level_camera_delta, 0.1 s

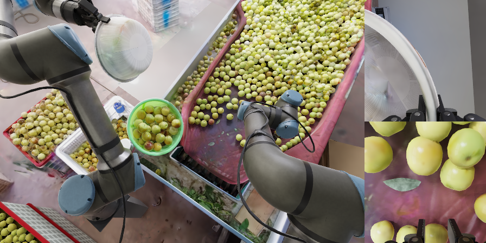R 377 998 361, -16 97 -21, 79 0 -61, 30. L -266 523 629, 91 -9 -42, -8 -100 4, 13. Camera 1049, 0 91 42, 100 0 0

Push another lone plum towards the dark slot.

R502516502500500500499 L500500500500500500487
